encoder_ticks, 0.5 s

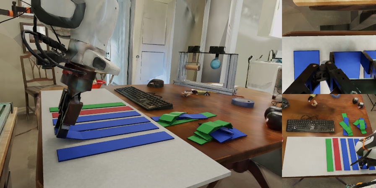R joints 5 2 -38 -161 -16 146 -19, 233 -176 49, -32 1 -95, -1 100 1, 49. Camera 199 -654 249, 46 86 -22, 89 -46 5
2110,2069,1615,214,1866,3714,1837,49

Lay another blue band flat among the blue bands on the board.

2107,2086,1611,216,1876,3738,1826,36
